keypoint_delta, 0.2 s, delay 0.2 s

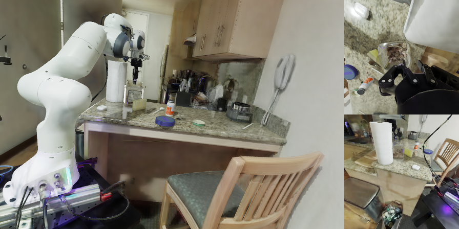R -250 180 1309, 0 100 0, -29 0 96, 45. Camera 336, 4 28 96, 99 -15 0

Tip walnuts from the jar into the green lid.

R500497496500500504502500495
